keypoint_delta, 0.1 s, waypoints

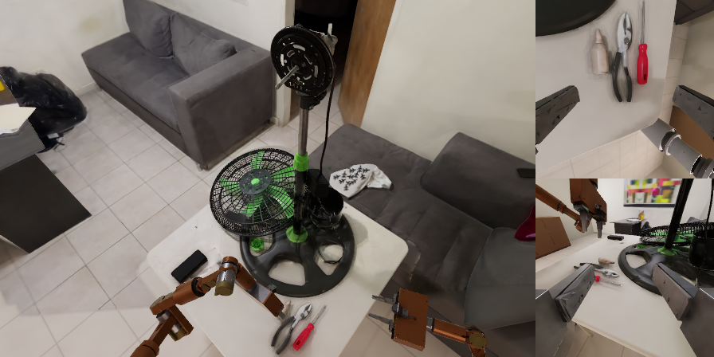R 333 1011 273, -90 21 38, 39 -1 92, 50. L -1 1043 276, 43 88 -21, 66 -46 -59, 83. Base. Head 0 60. Camera 1187, -1 78 63, 100 2 0

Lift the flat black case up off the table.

R501501500497497496500497504 L430549540546453523560483526 B500500500 E500499
